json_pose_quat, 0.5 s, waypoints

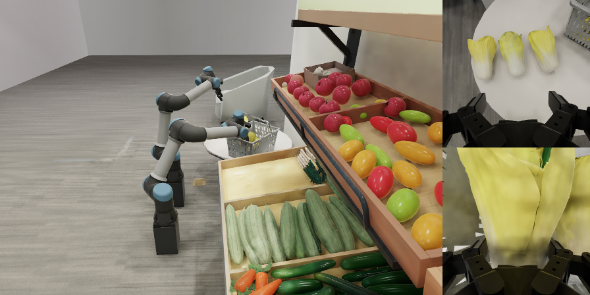R 543 349 115, 14 34 -93, 71 -69 -15, 75. L 400 775 348, 43 8 -90, -6 -99 -12, 85. Camera 304 -1731 1091, 3 90 -44, 100 -4 0
{"right": {"position": [0.543, 0.349, 0.115], "rotation": [0.135, -0.910, -0.370, -0.132], "gripper": 0.075}, "left": {"position": [0.400, 0.775, 0.348], "rotation": [0.050, -0.974, 0.044, -0.216], "gripper": 0.085}}

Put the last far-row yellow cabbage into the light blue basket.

{"right": {"position": [0.543, 0.347, 0.119], "gripper": 0.085}}
